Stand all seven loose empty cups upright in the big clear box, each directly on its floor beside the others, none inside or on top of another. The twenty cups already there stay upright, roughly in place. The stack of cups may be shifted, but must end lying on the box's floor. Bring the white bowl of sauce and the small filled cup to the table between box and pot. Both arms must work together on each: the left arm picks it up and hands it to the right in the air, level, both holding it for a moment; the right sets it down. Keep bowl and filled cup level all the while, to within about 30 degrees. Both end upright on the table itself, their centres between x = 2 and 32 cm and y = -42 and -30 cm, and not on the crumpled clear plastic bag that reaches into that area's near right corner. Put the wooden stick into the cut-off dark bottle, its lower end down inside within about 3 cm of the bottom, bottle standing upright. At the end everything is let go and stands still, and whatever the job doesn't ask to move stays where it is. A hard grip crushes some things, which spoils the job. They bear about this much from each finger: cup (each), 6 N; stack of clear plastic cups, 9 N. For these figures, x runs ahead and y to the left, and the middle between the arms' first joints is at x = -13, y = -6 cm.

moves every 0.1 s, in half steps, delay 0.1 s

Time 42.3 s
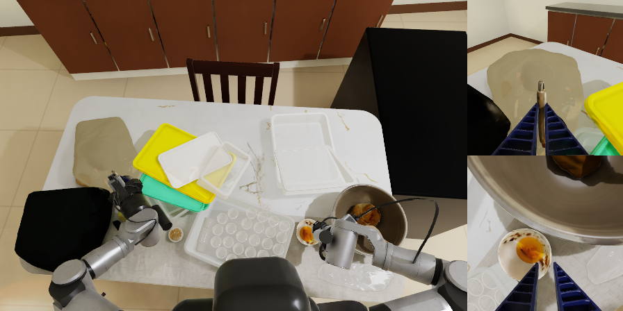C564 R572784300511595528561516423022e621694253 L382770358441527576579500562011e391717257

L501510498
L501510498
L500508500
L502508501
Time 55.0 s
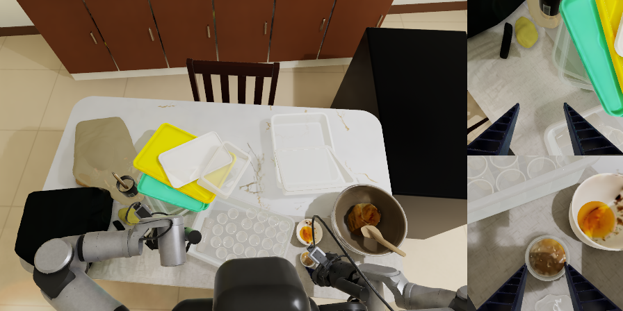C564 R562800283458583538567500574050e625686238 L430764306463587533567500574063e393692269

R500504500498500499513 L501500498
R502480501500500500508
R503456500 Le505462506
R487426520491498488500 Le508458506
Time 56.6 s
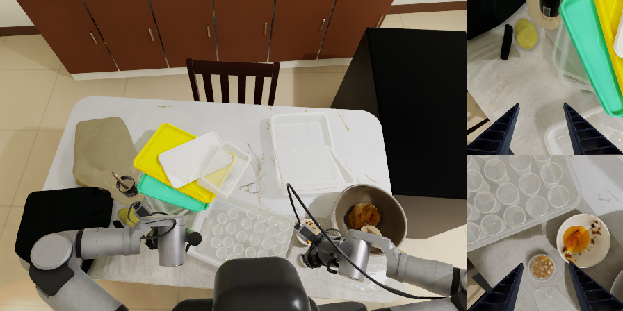C564 R557780292472593525566500575062e623680247 L430764306463587533567500574063e394683271

hold
hold
hold
hold
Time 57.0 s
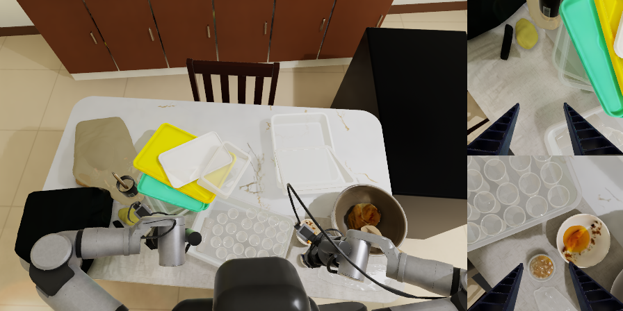C564 R557780292472593525566500575062e623681247 L430764306463587533567500574063e394683271

hold
hold
hold
hold
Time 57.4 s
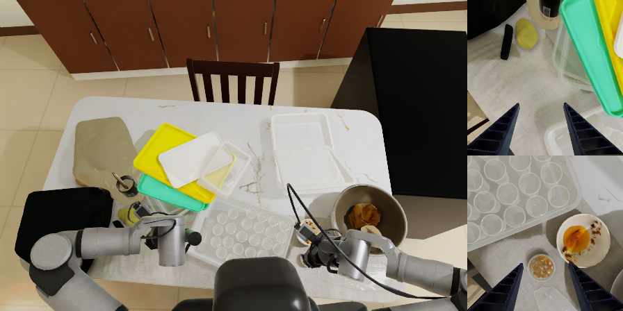C564 R557780292472593525566500575062e623681247 L430764306463587533567500574063e394683271

hold
hold
hold
hold
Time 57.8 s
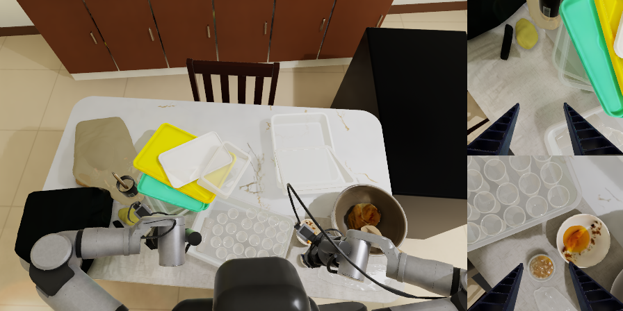C564 R557780292472593525566500575062e623681247 L430764306463587533567500574063e394683271

done
